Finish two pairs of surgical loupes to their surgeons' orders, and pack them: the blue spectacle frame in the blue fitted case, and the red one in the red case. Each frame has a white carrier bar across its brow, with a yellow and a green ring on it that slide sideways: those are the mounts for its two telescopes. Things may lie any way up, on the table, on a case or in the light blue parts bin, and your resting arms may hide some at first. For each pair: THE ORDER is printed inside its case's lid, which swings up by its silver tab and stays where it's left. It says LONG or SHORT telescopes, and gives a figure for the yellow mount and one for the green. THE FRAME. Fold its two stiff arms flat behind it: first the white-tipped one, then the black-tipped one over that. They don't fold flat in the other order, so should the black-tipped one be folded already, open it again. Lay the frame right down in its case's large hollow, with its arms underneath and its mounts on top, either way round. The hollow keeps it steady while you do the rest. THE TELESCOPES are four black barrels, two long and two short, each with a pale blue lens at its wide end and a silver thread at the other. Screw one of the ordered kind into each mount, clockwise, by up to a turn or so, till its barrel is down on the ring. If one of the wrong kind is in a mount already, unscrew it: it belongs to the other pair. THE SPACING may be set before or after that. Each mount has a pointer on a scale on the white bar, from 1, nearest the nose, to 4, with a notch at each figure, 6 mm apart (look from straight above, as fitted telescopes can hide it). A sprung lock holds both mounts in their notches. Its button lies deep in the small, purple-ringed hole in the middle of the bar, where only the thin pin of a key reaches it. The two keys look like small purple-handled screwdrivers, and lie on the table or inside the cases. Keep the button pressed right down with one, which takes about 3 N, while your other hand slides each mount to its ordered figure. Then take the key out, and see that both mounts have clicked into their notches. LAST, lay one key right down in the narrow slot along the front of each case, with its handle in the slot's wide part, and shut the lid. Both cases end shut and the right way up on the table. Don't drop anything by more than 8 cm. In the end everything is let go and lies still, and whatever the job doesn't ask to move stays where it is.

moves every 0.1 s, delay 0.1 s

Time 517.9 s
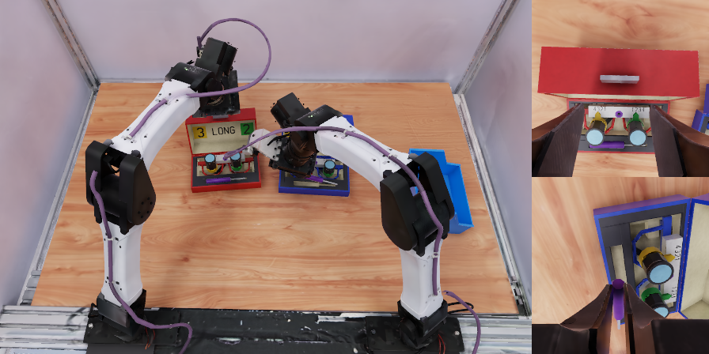C558 R513716390480596520518484597011 L464692424495578563600500508060

R488511510505493500490 L500497500
R491506503503495501490 L500497500
R495505496500495500490 L500497500
R498506492498496499490 L500497500
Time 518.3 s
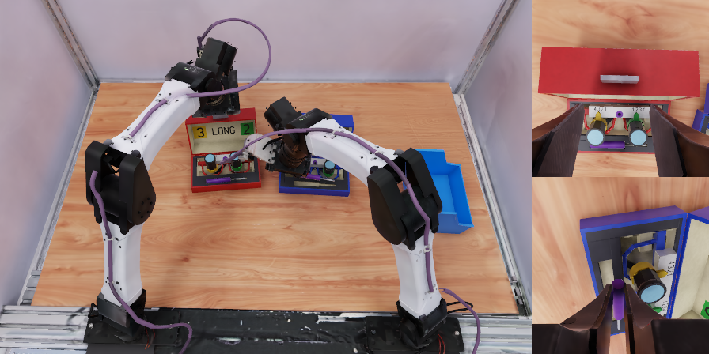C558 R512718393481595523515480597011 L464692424495578563600500508060

R499506491498496499490 L500497500
R499506491498496499490 L500498500
R499506491498496499490 L499498500
R498505492498496499490 L499498500
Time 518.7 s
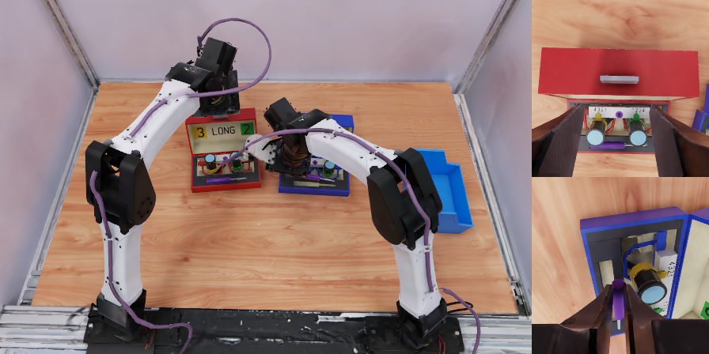C558 R512719393481596522515480597011 L464692424495577563600500508060

R498504493498497499490 L499498499
R498503494498497500490 L499498499
R499503495
R500502496
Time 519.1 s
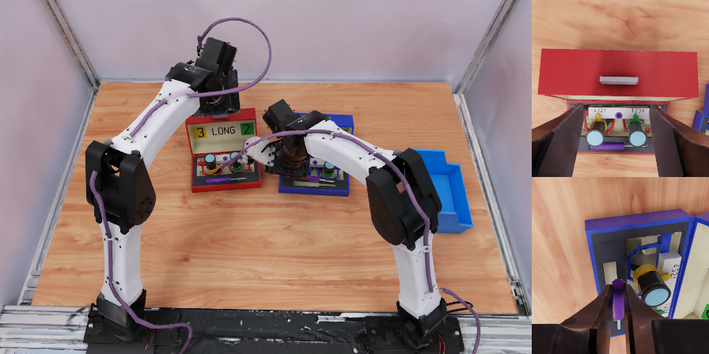C558 R512720392482596521512481597011 L464692424495577563600500508060

R500501498
R499499499
R499498499
R499498499
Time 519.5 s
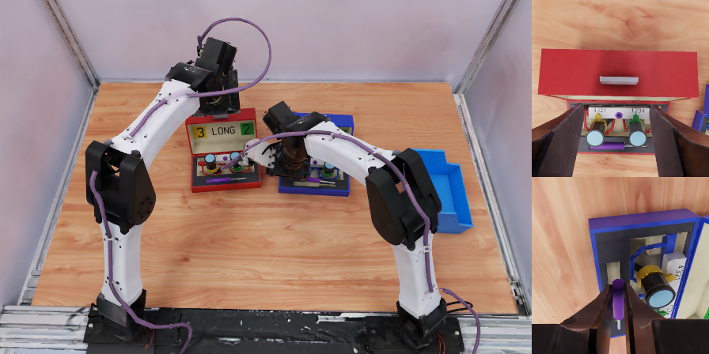C558 R512720391482596521512481598011 L464692424495577563600500508060

hold
hold
hold
hold
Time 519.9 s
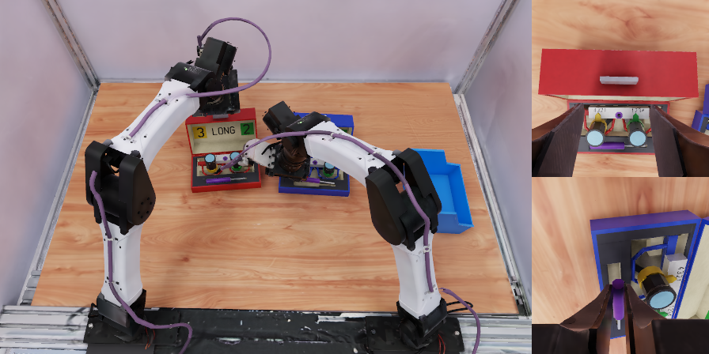C558 R512720391481596520512482598011 L464691424495577564600499508060

hold
L500502499
L500502499
L500502499
L500502499
L500502499
L500502499
hold
R498500501 L499502499
R496501501
R495502501500499499490
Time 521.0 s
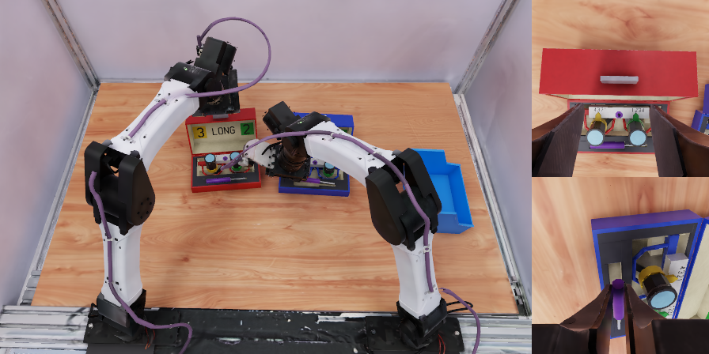C558 R512720391482596520512482598011 L464692424495577563600500508060

R494503501
R494503502
R495503504
R496503505
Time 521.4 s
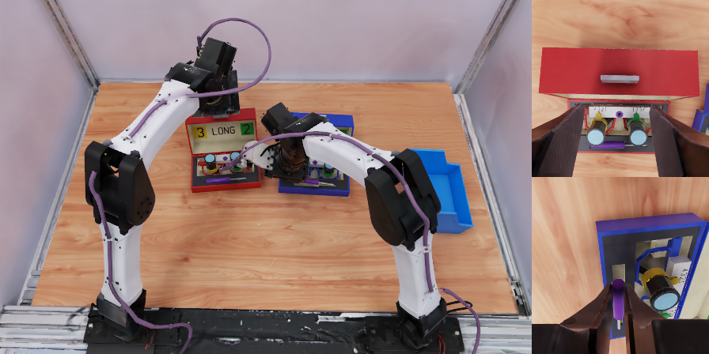C558 R511720390482596519511482598011 L464692424495577563600500508060

R497503505
R497504505
R497504505
R498504504
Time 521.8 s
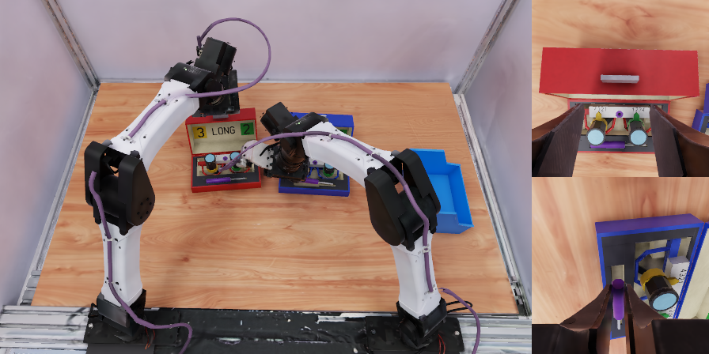C558 R511720391481596520511482598011 L464691424495577563600500508060

R499503502
hold
hold
hold
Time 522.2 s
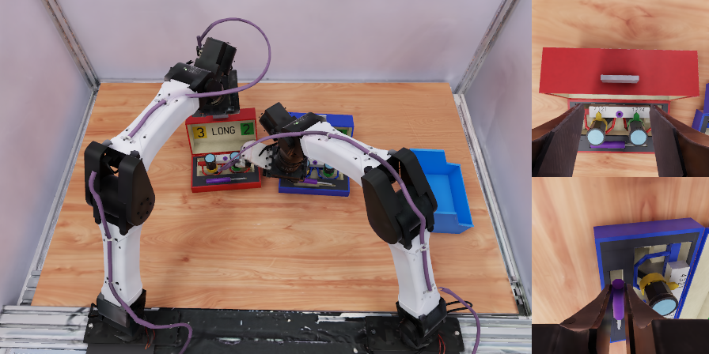C558 R510721391482597519510483598011 L464691424495577563600500508060

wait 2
R500502501
R500504502
R500506502499500499490
R500509502
R500507502
R501504501
R504501502500501500490
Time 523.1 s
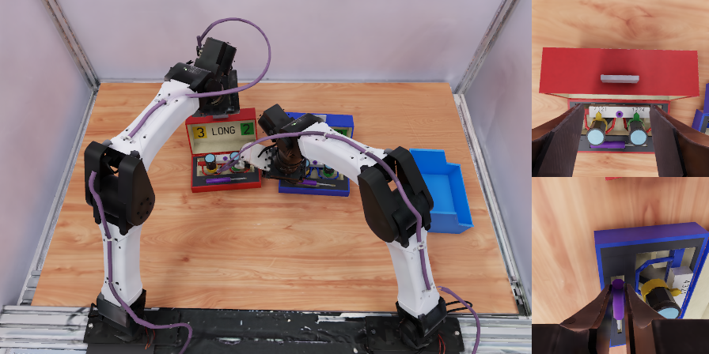C558 R510723391483597518510484598011 L464691424495577563600500508060

R506500502
R507500502500502500490
R509500503
R508501502
R507501502
R507501501
R507501501
R507501501
R507501501
R507501501
R506501501
R504500500
R501498500
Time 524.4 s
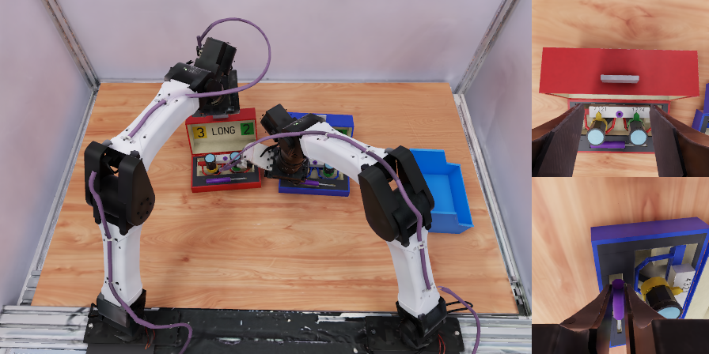C558 R512724391483597517512484598011 L464691424495577563600500508060

R500497499
R499497499
R499497499
R499497499
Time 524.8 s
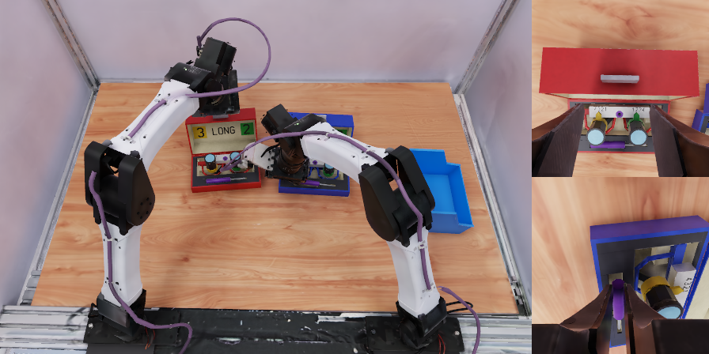C558 R512724391483597518512484598011 L464691424495577563600500508060

R499497499
R500497500
R500497500
R500498500
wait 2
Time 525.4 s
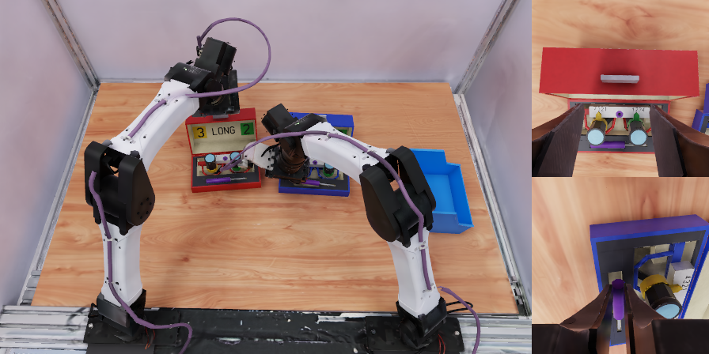C558 R512723392483597518512484598011 L464691424495577563600500508060

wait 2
R500500500500500500514
R500500500500500500510
R500500499500500500509
hold
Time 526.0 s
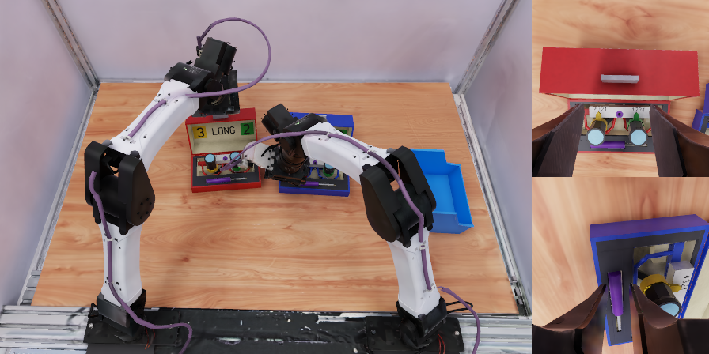C558 R512723392483597518512484598022 L464691424495577563600500508060

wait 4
R503494497498500499500
R505487493496500498500
R505479493497500498500
R502472496
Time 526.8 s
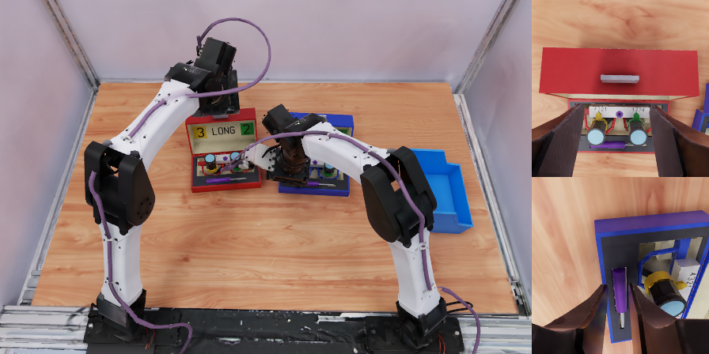C558 R514723389485598515511487598021 L464691424495577563600500508060

R497474503
R495480507503500502500
R494488508503500502500
R496494506
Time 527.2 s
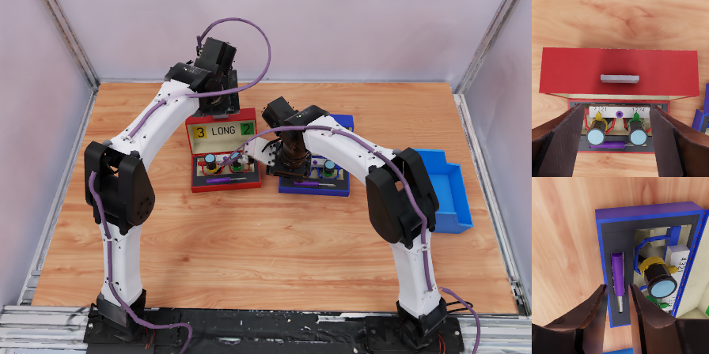C558 R513717390484597516512485598021 L464691424495577563600500508060

R496495505
R496495505
R496495505
R496495506
R496495506
R496495505
R497497504
hold
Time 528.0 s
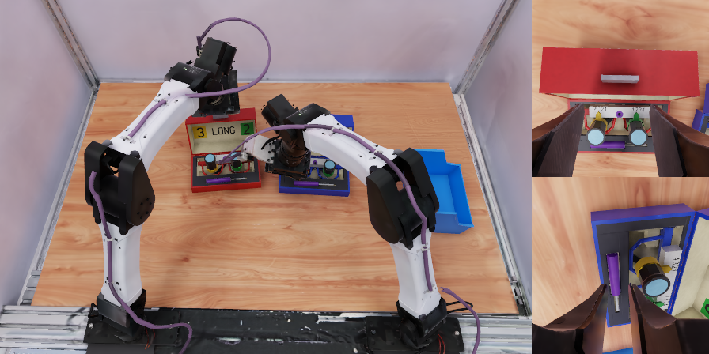C558 R512716391483597518512484598021 L464691424495577563600500508060

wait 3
R500502500
R500502499
R500502499
R501503499
R501503499
R501503499
R501503499
R501503499
R501503499
R500503499
R501502499
R501502499
R501502499
R504496505502508500507
R508490512506516501507
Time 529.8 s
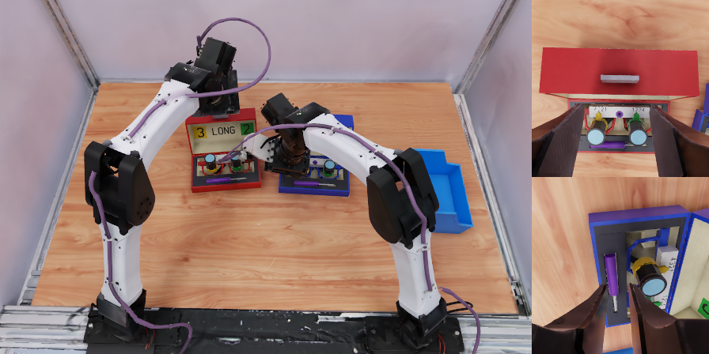C558 R512715392483597518512483598022 L464691424495577563600500508060

R514479518509529505519
R518469524512540509514
R521460529515548513522
R522452531517552516513
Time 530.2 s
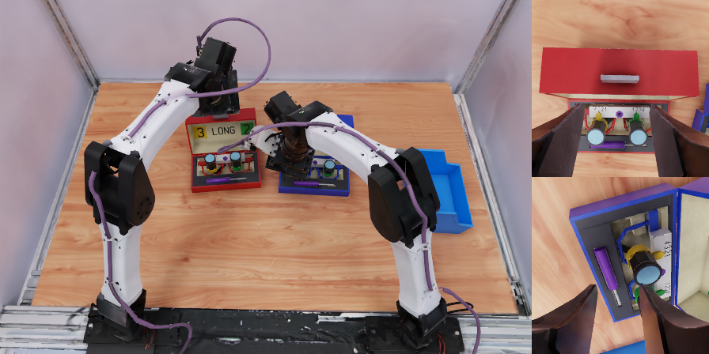C558 R518713396489595528544479587048 L464691424495577563600500508060

R518447534519554519516
R515446538520554521507
R512449544521554523507
R511453547521554523500
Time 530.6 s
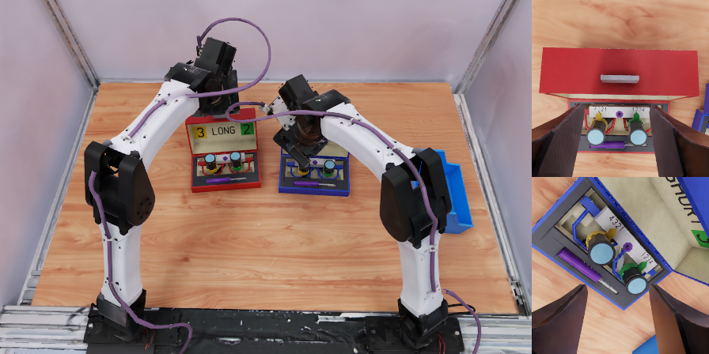C558 R523704404494589544582479553060 L464691424495577563600500508060

R510456550522552524500
R509460552522551525500
R507471547519544522500
R506480541516538519500
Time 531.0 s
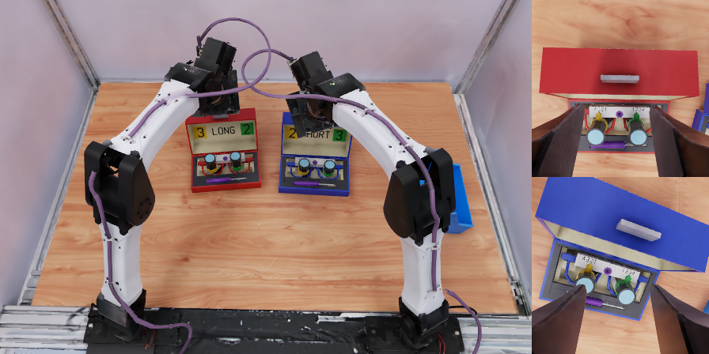C558 R525695415500581559598489514061 L464691424495577563600500508060

R504489525510525513500
R502493511505515509500
R501492506504509505500
R502491506504506503500
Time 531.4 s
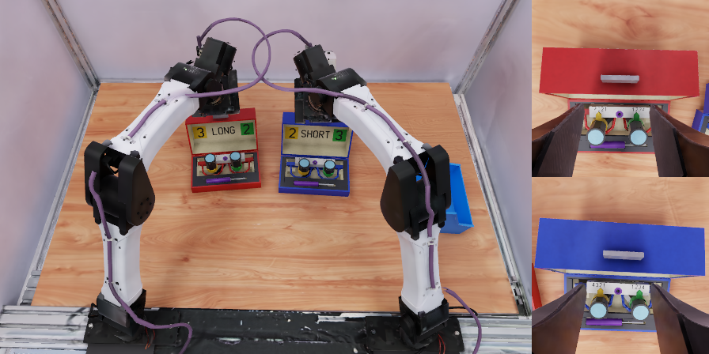C558 R526695419504579561600498496061 L464691424495577563600500508060

R502491506504504502500
R502491506504504502500
R503491506504503501500
R503491506504503501500
